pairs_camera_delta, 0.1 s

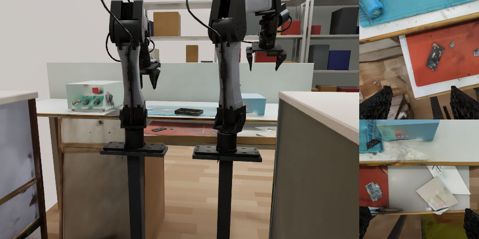R 326 -202 1043, 7 78 63, 99 4 -16, 94. L -134 -141 1126, 10 86 50, 94 9 -34, 61. Camera 300, 0 -98 -21

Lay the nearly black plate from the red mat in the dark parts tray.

R: position x=+22 y=+9 z=+6 rotation rx=+1.6 ry=-2.6 rz=-0.6 | L: position x=+13 y=+24 z=+12 rotation rx=-0.4 ry=+5.7 rz=+1.2 grip=-13
